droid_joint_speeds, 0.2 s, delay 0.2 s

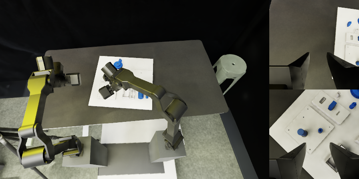R joints 44 102 76 -39 2 11, 309 38 93, 33 28 -90, 55 -83 -6, 43. L joints 6 73 65 -47 3 5, 330 277 181, 57 0 -82, 1 -100 0, 32. Camera -115 -49 865, 47 -3 -88, -8 -100 0

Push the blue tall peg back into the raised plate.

[0.06, 0.06, -0.01, 0.23, -0.04, -0.19, 0.49, 0.00, 0.00, 0.00, 0.00, 0.00, 0.00, 0.63]
